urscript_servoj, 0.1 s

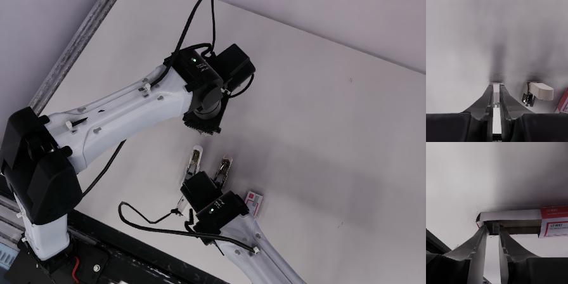R joints 59 115 79 -57 1 -23, 177 -36 22, -2 -5 -100, 99 -13 -1, 13. L joints -27 118 100 -62 -7 -29, 367 125 96, 22 3 -98, 6 -100 -1, 3. Camera 143 11 759, 29 12 -95, 40 -92 1
servoj([1.0310, 2.0059, 1.3789, -0.9934, 0.0094, -0.4029]) # right
rq_move(219) # right
servoj([-0.4687, 2.0518, 1.7476, -1.0903, -0.1216, -0.5076]) # left
rq_move(248) # left

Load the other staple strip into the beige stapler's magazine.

servoj([1.0078, 2.0046, 1.4215, -1.0316, 0.0134, -0.4133]) # right
rq_move(217) # right
